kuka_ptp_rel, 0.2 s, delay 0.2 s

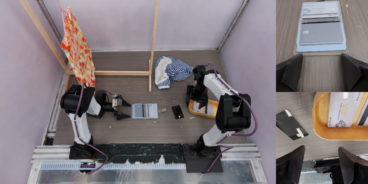R joints 3 93 64 -61 2 15, 242 -286 83, 0 -3 -100, -21 -98 3, 62. L joints -12 113 25 49 74 40, 245 92 18, 1 -98 -18, -100 0 -2, 71. Camera -169 20 968, 50 1 -87, -1 -100 -2

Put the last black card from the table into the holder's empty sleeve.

R: PTP_REL {A1 5.47, A2 1.12, A3 0.54, A4 0.59, A5 -0.05, A6 3.66}
R: GRIP(60.4)
L: GRIP(70.4)
